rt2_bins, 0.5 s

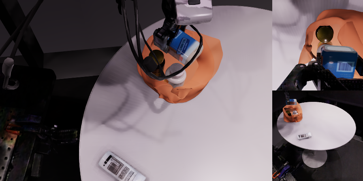R 536 283 188, -2 -1 -100, 51 86 -2, 60. Camera 505 -135 801, -5 41 -91, 99 13 0

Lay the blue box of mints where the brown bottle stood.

0 99 77 126 129 127 136 197
